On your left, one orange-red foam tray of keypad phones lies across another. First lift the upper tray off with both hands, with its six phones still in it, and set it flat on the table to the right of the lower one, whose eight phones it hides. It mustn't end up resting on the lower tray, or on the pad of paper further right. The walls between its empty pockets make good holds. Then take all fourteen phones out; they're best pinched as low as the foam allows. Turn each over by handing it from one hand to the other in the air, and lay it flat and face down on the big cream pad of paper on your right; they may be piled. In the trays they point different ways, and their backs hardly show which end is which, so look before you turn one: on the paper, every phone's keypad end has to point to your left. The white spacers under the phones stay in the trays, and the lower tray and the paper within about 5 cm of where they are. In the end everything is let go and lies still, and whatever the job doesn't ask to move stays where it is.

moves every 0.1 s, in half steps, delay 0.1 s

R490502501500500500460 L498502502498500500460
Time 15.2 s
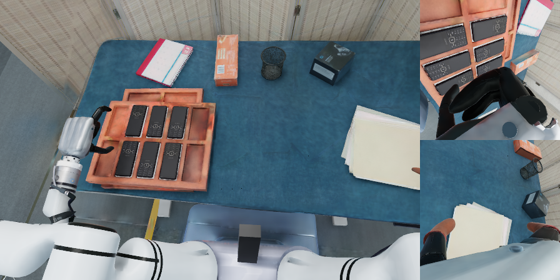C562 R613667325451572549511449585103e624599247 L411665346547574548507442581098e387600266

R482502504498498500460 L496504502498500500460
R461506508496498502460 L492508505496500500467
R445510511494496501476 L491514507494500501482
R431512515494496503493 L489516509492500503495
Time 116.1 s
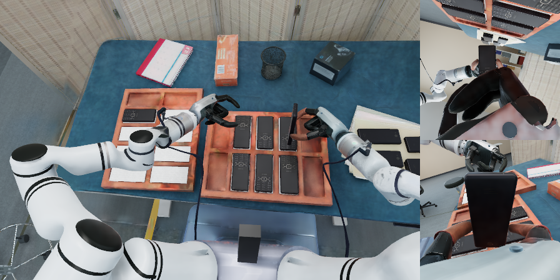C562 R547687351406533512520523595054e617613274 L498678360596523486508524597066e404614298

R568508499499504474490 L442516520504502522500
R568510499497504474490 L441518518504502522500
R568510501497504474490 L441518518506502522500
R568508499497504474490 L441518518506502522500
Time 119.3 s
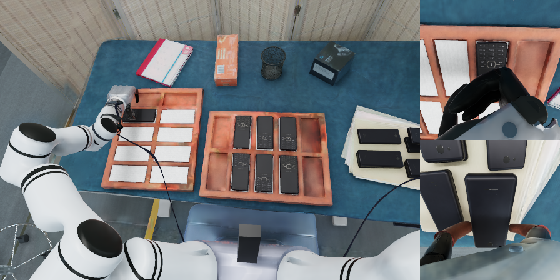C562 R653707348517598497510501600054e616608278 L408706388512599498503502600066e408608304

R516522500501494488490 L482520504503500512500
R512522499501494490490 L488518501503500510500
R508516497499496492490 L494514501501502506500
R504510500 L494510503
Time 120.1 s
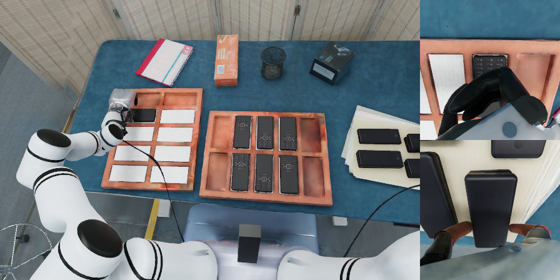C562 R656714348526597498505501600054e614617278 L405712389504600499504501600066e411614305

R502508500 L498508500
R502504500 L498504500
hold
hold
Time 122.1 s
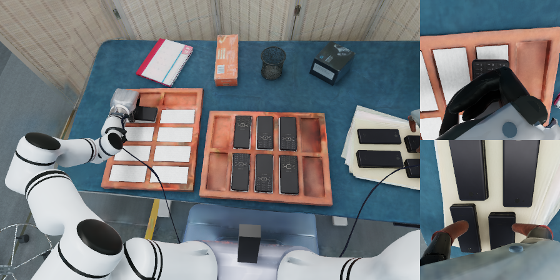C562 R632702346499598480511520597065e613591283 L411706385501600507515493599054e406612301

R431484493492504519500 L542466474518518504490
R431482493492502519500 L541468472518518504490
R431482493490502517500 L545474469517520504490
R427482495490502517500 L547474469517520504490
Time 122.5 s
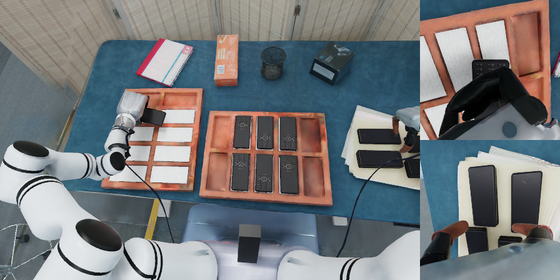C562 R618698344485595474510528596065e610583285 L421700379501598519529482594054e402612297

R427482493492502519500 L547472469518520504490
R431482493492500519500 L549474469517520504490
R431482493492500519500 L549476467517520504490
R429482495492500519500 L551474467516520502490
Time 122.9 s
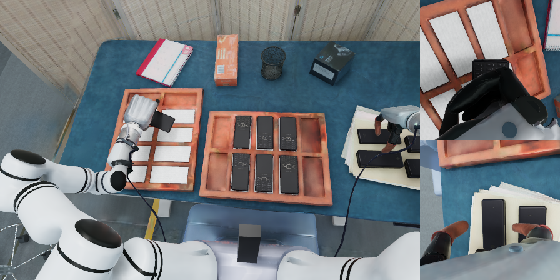C562 R604695343472591468507535593065e608578286 L431695373501595531543472586054e400614293

R429482493492500519500 L549476467516520502490
R429482493492500519500 L549474469516520502490
R429482493492500519500 L551474469516520500490
R429482493492500519500 L551474469516520500490
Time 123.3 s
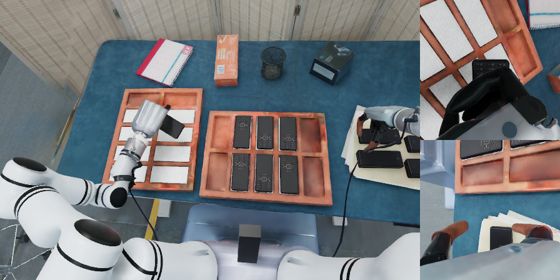C562 R590692341460584463503541591065e606575287 L442690366505591541555464575054e400617291

R429482493494498519500 L551476467516520502490
R429482493494498519500 L553474467516520500490
R429482493492500521500 L551474467516520500490
R429482493492498521500 L551474467518520500490
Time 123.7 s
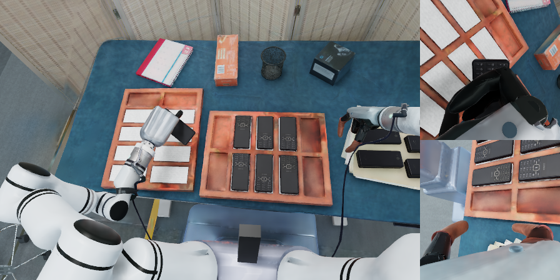C562 R576688340449576459497546589066e605575287 L452685359510586550566457562054e400620290

R427482493494496519500 L551474467518522500490
R431482491494498519500 L551474469516522500490
R429482491490496523500 L549474469520524500490
R429484491489494527500 L551474469524528500490
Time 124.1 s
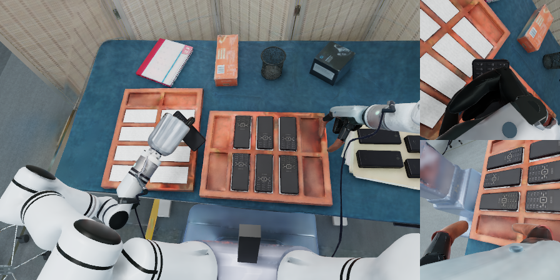C562 R561684338440565454488549586066e606577287 L462680353518579558575451544054e401622290

R431484493489496529500 L553474467524530502490
R431484491489496529500 L553472467524532502490
R429482491491494529500 L553472467524532500490
R429482493491492529500 L553474469526530499490
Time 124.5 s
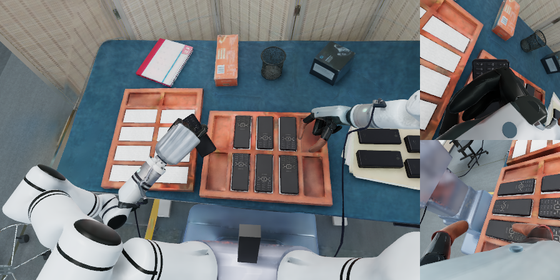C562 R547681336430548448474552582066e608584288 L473676346531569566583446518054e404625292

R429482493489492529500 L555474466526530497490
R431482493489490529500 L553472467524532498490
R431482493489490529500e495562513 L553472467524532500490
R429482493489490527500 L553472467526530499490
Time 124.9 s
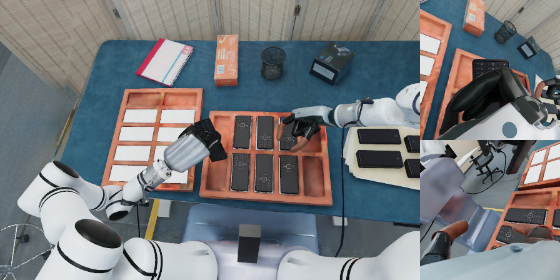C562 R533678335425528440459551575066e608595291 L484671339546557569583446490054e409628295

R431484489491488527500 L553474465526530497490
R431482489489488527500 L553474467526530497490
R436482486488488525500 L549474471524530498490
R446484485490488523500 L542478476522526498490
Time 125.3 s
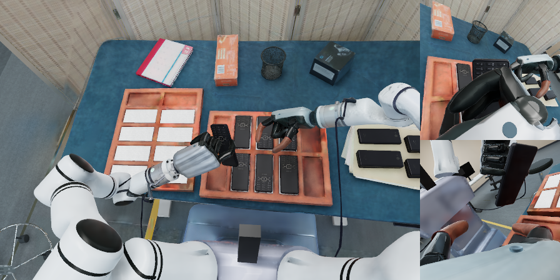C562 R519675333427510432444548568066e604606294 L494666333560544566578450463054e415630299

R463488488494492517500 L528484483516518498490
R471490489493492513500 L525488488514516499490
R475490488493492513500 L523488490514514499490
R477490488495492511500 L521488490512512497490
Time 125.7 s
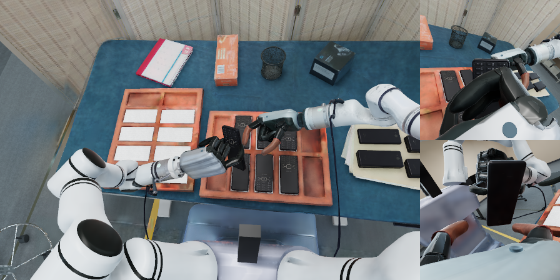C562 R513673330431498428435545561066e600612297 L500664330568537563573455449054e420631302

R483492492497496508500 L515490492508510497490
R487494493 L514494497504506498490
R489494491498498504500 L512496501504504498490
R489494491 L512496501
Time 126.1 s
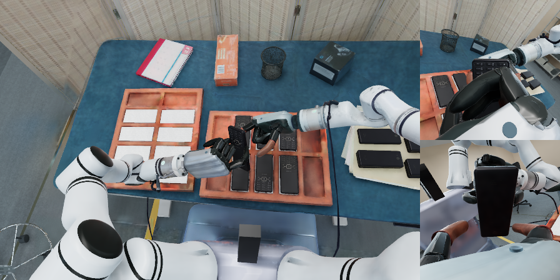C562 R510672328432494427432543559066e598614298 L503663329571534561570456443054e423632304

R489494491 L512494501502504500490
R489494493500498502490 L510498503
R493496495500498500490 L507500505e499506494
R496498498500500500469 L504498504e495506492
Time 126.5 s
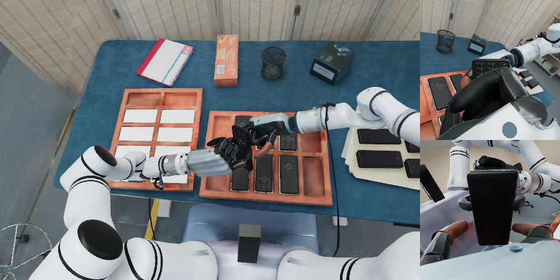C562 R508671327433493426431543559065e598614298 L505663330572534560569457442054e425632304

R498498498500500500472
R500498498500500500484
R500498500500500500484
R500500500500500500484
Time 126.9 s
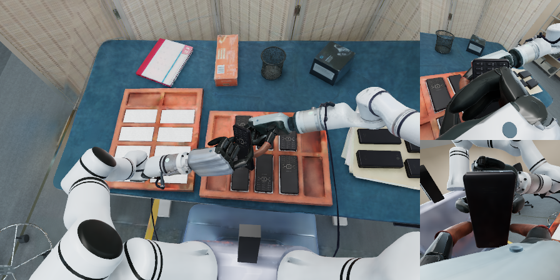C562 R508671327433494426431543559055e598614298 L505663330573533560568457441054e424633303

hold
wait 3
L500500500500498500525
L500500500500498500525
L500500500500500500512
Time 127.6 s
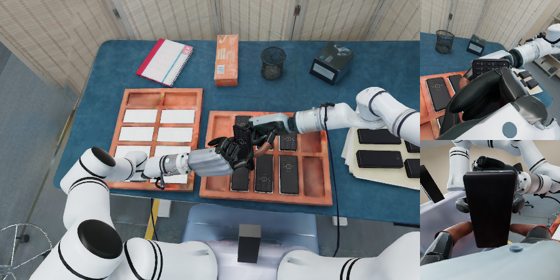C562 R508671327433494426431543559055e598614298 L505663330572533561569456442065e424633303

hold
hold
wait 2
R507502505 L498498496
R513504511 L493498495
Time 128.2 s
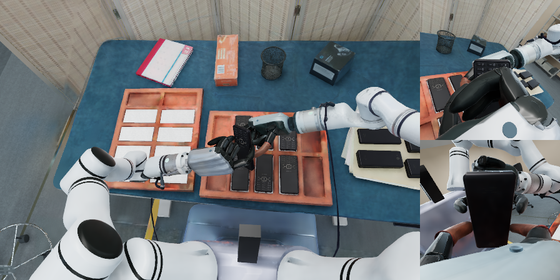C562 R508671327433494426431543559055e599614297 L505663330572533561569456442066e423632303

R534512519504502496490 L487498489498498502500
R550516521507504493490 L480498484496496504500
R562520522511508489490 L481512486495494507500
R568520519513510487490 L485524489495494507500
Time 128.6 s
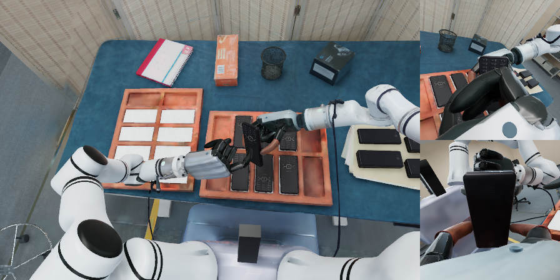C562 R517674331431501428435543563055e601613296 L502663327570536562571457444066e420630303

R566518518513508485490 L489528491493494507500
R566518518516510482490 L493528493493494507500
R566518518520512478490 L496530496491492509500
R568518517518514476490 L498532500491490511500
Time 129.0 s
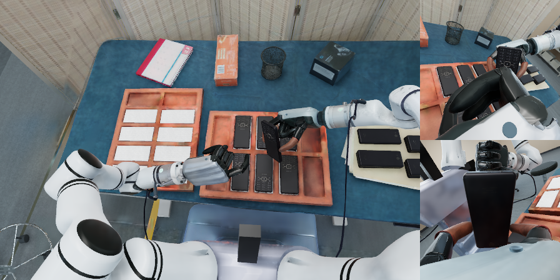C562 R531678335427518434446543572055e607608290 L501668325566542562575457450066e417630301

R568518517518514476490 L498532500491490511500
R568520515518514476490 L500532500489492511500
R568520515518512476490 L500532500489492511500
R568520515518512474490 L500532502491490511500
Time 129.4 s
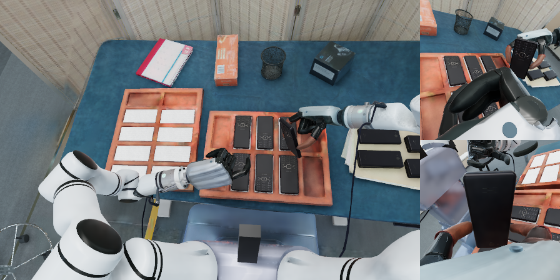C562 R545682339426539445460541582055e613601284 L501674325558551563581460457066e415629300

R566520516516514474490 L500532502491490511500
R566518514515512472490 L500532502491492511500
R568520515515512472490 L500532502491492511500
R568520515515510472490 L500532502491492511500
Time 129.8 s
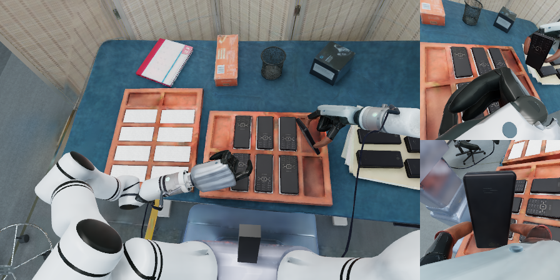C562 R558686342431559457476537590055e616595279 L501681326550559563586464465066e414629299

R568520515515510472490 L500532502489492511500
R566518516513510473490 L500532502489490511500
R568520515513510471490 L500532502491490511500
R566520516513510471490 L500532502491492511500
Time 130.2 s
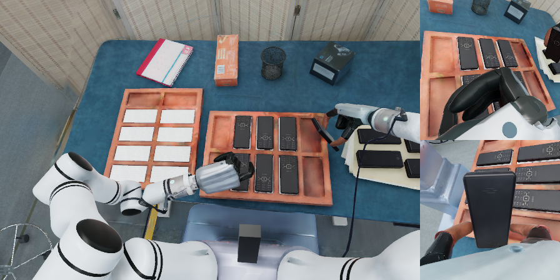C562 R572691346442575469490531594055e616590278 L502687326542567561591468473066e414629299

R564518516513508471490 L500532502491492511500
R566518516511508469490 L500530500491492511500
R566518518511508469490e477484532 L500532500489492511500
R564518518511506469490 L500532502489494511500
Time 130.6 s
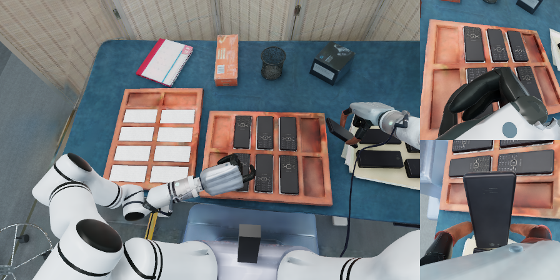C562 R586694349458588479502524597055e613587282 L502693326533574558594474479066e413629299

R566520518509504469490 L500532504491494511500
R562520516509504471490 L502530502491492513500
R564520518509502469490 L502530500491492513500
R564520518509502469490 L502530500491494511500
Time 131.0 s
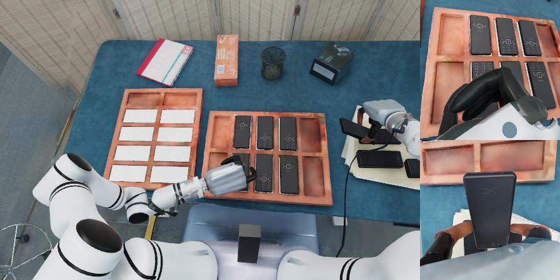C562 R600699352479597486508516598055e610589288 L503699326524580555597481486066e413629299

R564520518509500469490 L500532502491494513500
R564522518509498469490 L502530500491494513500
R564524518507498469490 L502530500491496513500
R535514511504498482490e487524515 L502518500495498507500
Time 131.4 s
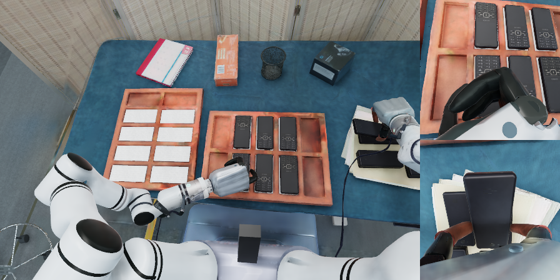C562 R613703356502600492510508599055e608596291 L502706326514585551599489490066e414629299

R529518507504496483490 L502516500495498507500e497504494
R533522511506494477490 L502518500495496511500
R527522507504496482490 L500516500497496508500
R517524504502496484490 L500514498495498507500
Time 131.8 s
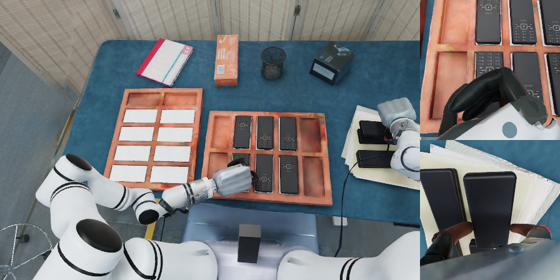C562 R619707357514599494508504600055e605603293 L503709326509587549600494492066e414630298

R515522505504494483490 L500514500497498508500
R508524503503496488490 L500512500497500506500
R508516501501498492490 L500508500496500504500
R504512502501498494490 L500506500
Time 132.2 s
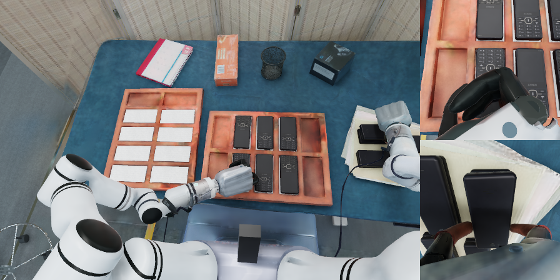C562 R621711358523597497506502600055e604609294 L503711326504588547600499493066e414630298

R504512502 L500506500
R500514500502498498490 L500508500
R500512500 L500506500
R502510500 L500506500
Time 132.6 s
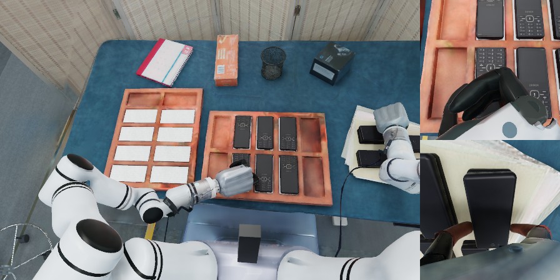C562 R622714358525597498505501600055e603613294 L503712326504588547600499493066e414630299

R502508502 L500504500
R500506500
hold
hold
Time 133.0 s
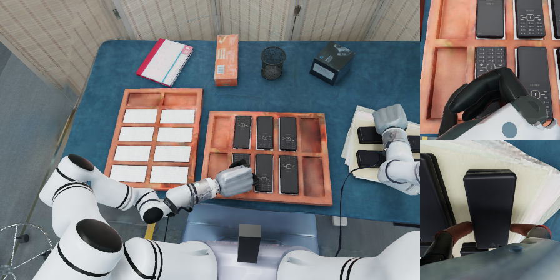C562 R622715358526597498505501600055e603614294 L503713326504588547600499493066e415631298

hold
hold
R500500500500500498525 L502510500
R500500500500500498525 L502520502
R500500502500500500515 L500516500500500502494
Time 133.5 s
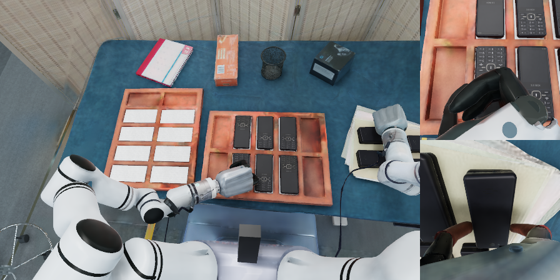C562 R622715358526596498505501600063e603614294 L503715327504588547600499493066e415631298

R500500502500500500505 L500506500500500502494
R500490500 L500504500500500500467
R498480500 L500502500500500500469
R490460497505498506500 L500500500500500500485
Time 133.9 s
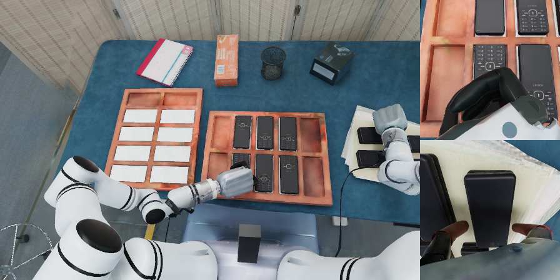C562 R622713358526596498505501600065e604612293 L503716327503588547600500493054e416632298

R479448494507498513500 L500500500500500500485
R467446489510494523500 L500494500500500500485
R458448486513490529500 L500486500
R454454482513488529500 L500472500506502499490
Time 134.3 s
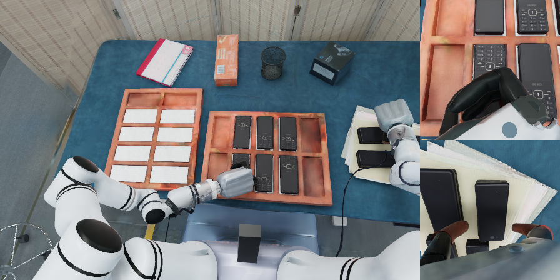C562 R614703356510599506500494600065e609604290 L503715326504588547600500492054e416632298

R452456483513488531500 L502460502512506499490
R452458481513484531500 L506454501520510498490
R454458480511482529500 L510450503528514497490
R454458480509482527500 L514452499528516497490
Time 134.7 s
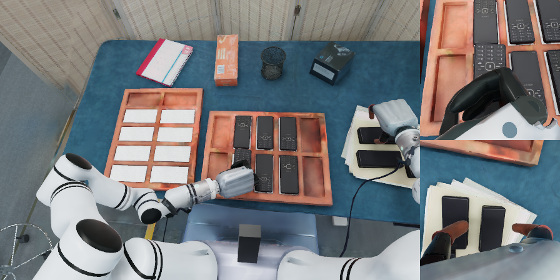C562 R603694353485598514492484598065e614598282 L505706326508581558599501485054e414629299

R452458483509480527500 L514454499528518497490
R452460483507478527500 L516454498528520495490
R454460484505478526500 L518452498530520495490
R454460484503478526500 L518454500530518495490
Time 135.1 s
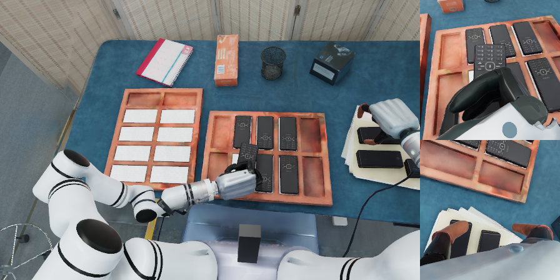C562 R591686349461591515482477596065e617595278 L508696326519567572596503472054e414627301

R454460484503476526500 L518454500527518493490
R454460484500474524500 L518454500527520493490
R454460484500474524500 L520454498530520495490
R450458487498474522500 L520454498529520493490
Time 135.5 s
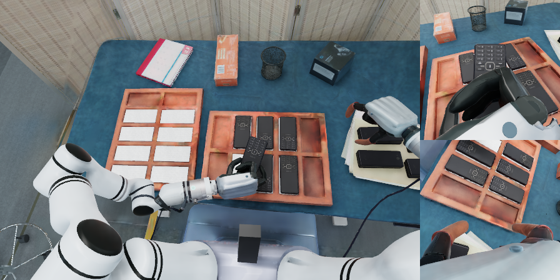C562 R581677345441580505471472591065e617593278 L512687325531551580592506460054e415624303

R450460485496474522500 L520454498527522493490
R448460485496474524500 L518452498527522493490
R448460487494474525500 L520452498527520491490
R446462485492474523500 L520454498525520490490
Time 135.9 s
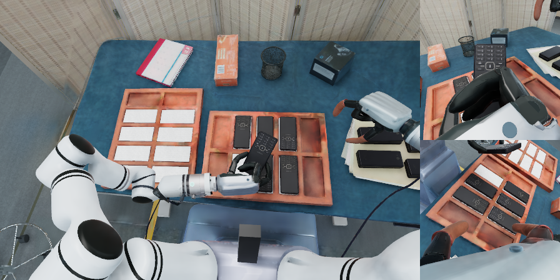C562 R570669342426567489460470587065e615593281 L516678325546533583585510449054e418622307

R446460485490474523500 L520452498525520490490
R446462485488474523500 L520452498527520489490
R446462485488476523500 L520452498527522489490
R446460485488476523500 L520452498527522489490
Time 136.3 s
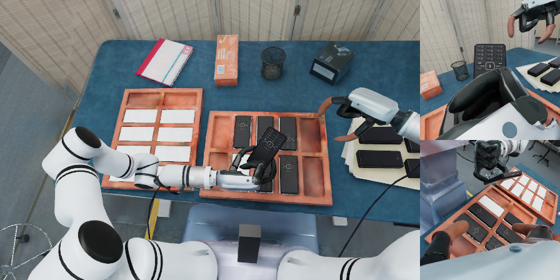C562 R558660339419551470451470582065e612595286 L519669325559514579578516439054e422620310

R446460485486476523500 L522452496525520488490
R444462483484478524500 L522454496525520488490
R444464479484478524500 L522452496527520485490
R450470479484480524500 L522456498525520486490
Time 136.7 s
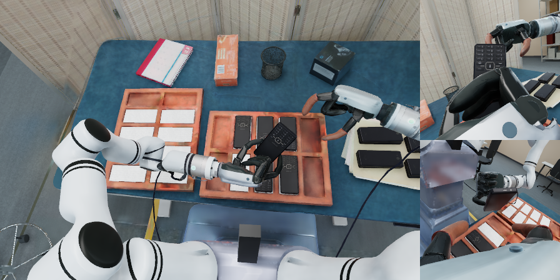C562 R547652335418530452444470577065e608598291 L524660325570494571570522432054e428619313

R458476480484482522500 L520464498521518488490
R468484485489488515500 L514474499515512490490
R475488486491490511500 L512480499511510493490
R479490486489490511500 L510482501511510493490
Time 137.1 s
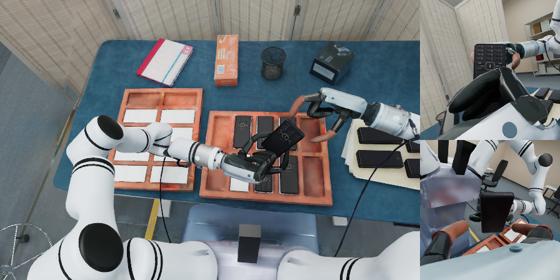C562 R540648331420515442440471574065e605602294 L527654324576481562565526428054e434620315

R481492488493492511500 L510484501511508493490
R485494491495494509500 L508488499507506493490
R489496493496496504500 L508492501504504496490
R489496491 L508494503502504498490
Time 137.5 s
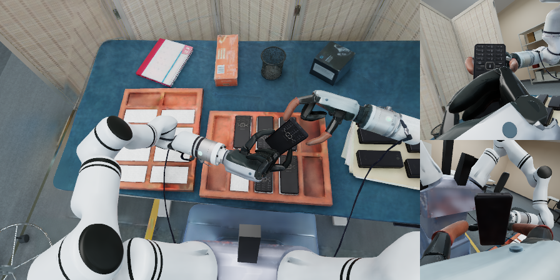C562 R537647329422508437438471573065e604604295 L528652325578475557563528427054e437621315

R489496489498498502500 L508496503
R491496493 L506496503502502498490
R491498495 L504496504
R491500495 L504498504
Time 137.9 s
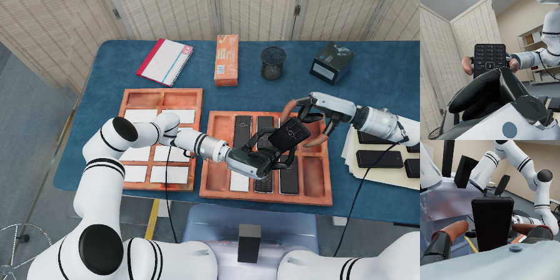C562 R535646327423506436438470573065e603604296 L530652326579474556562528427054e439622315

R496500496500500500490
R500500500500500500490
hold
hold
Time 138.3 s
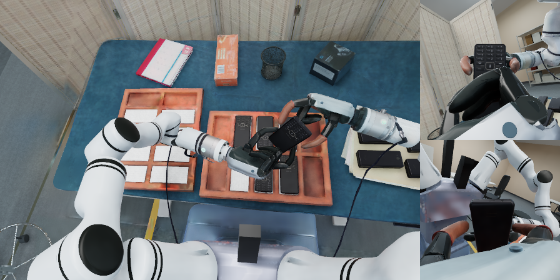C562 R534646327423506436438470573064e603603296 L530652326579474556562528426054e440622315

hold
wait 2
R500500500500500500473
R500500500500500500473
R500500500500500500484
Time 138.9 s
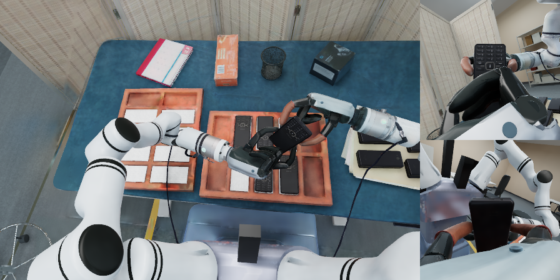C562 R534646327423506436438470572055e603603296 L530652326579474556562528426054e440623315

R500500500500500500484
R500500500500500500484
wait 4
L500500500500500500525
L500500500500500500525
L500500500500500500512
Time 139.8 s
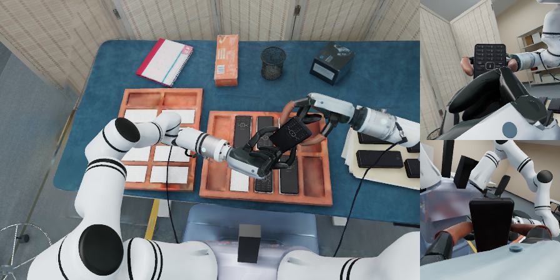C562 R534646327423506436438471572055e603603296 L530651326578473556562528426065e440622315

hold
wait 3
R507502505 L495500494
R513504511 L491498491
R530516515504506496490 L483504486496496504500
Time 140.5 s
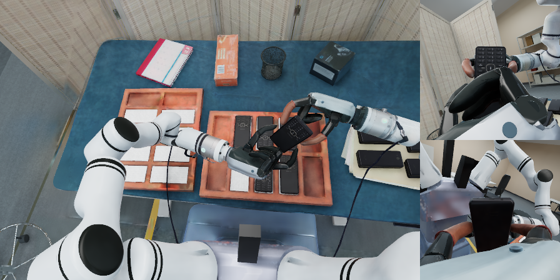C562 R536646328423506436438471572055e604604295 L529651325579473556562527426066e438621315

R542526516507510489490 L476508480491492507500
R550534513508514481490 L479524486483488510500
R551534511512518475490 L483536494479484512500
R555536509511522471490 L488542497477482514500
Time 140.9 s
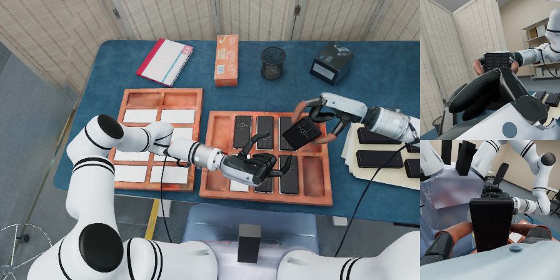C562 R545653331419521445441473576055e606602292 L526655322575484564566524428066e431619314

R553536505509522471490 L490542501477482514500
R553538505507522471490 L494544503477482512500
R551538505507524471490 L494544505475480512500
R551538505507524471490 L496544504475480512500
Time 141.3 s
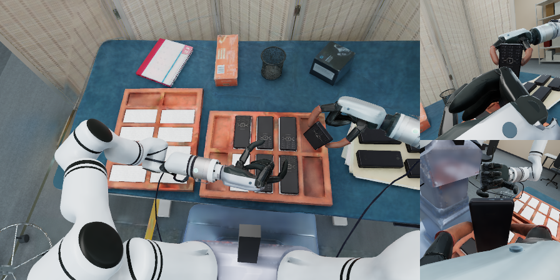C562 R556662332419544461448479583055e611594287 L524664322567503574573518434066e426619312

R551536503505522471490 L496544502475482512500
R553538503505522469490 L496544504475482510500
R553538503505522469490 L496544502475480510500
R551538503503522472490 L498544502475480510500
